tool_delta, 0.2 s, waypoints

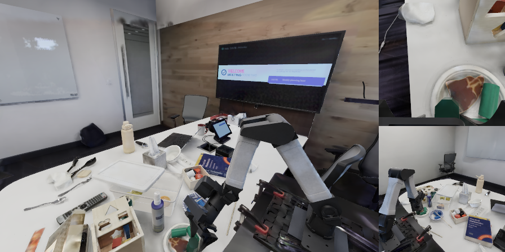R 46 591 387, -58 72 -38, -51 3 86, 53. Camera 648, 1 34 94, 100 -3 0

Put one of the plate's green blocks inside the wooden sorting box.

R505507508498502501499
